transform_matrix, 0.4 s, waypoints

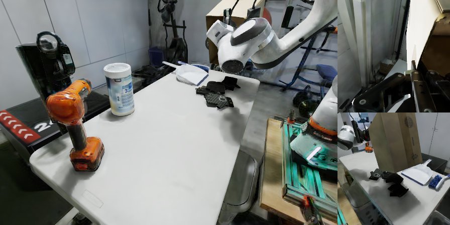R 492 -116 399, 34 -86 38, -11 -44 -89, 5. Camera 298 749 439, 39 -73 -56, -87 -49 3
matrix: -0.933 -0.107 0.343 0.492 -0.265 -0.440 -0.858 -0.116 0.243 -0.892 0.382 0.399; gripper: 0.005

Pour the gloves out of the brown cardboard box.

matrix: -0.952 -0.015 0.306 0.488 -0.305 -0.054 -0.951 -0.101 0.031 -0.998 0.047 0.391; gripper: 0.000
